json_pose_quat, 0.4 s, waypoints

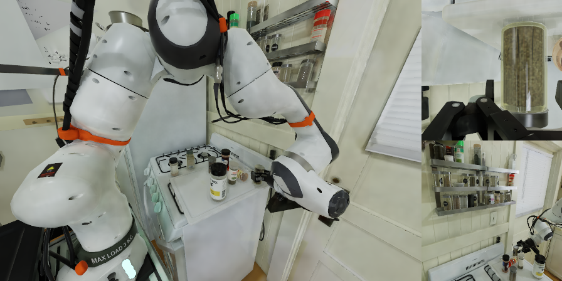R 566 -150 129, 52 77 -37, -83 56 0, 61. Camera 17 -368 500, 66 66 -36, 71 -70 1
{"arm": {"position": [0.566, -0.150, 0.129], "rotation": [0.495, -0.388, 0.733, 0.260], "gripper": 0.061}}

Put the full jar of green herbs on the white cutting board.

{"arm": {"position": [0.537, -0.200, 0.278], "rotation": [0.507, -0.336, 0.762, 0.224]}}
